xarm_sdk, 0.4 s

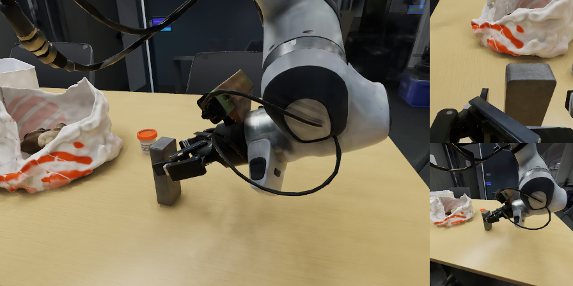R 482 23 97, -24 90 -37, 97 26 -1, 88. Camera 172 -317 352, 71 54 -45, 60 -80 -2
arm.set_servo_cartesian([481.8, 23.1, 97.3, -179.1, -68.3, 104.2])
arm.set_gripper_position(849)

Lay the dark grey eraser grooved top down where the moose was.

arm.set_servo_cartesian([481.8, 22.7, 96.9, -179.2, -68.4, 104.2])
arm.set_gripper_position(462)
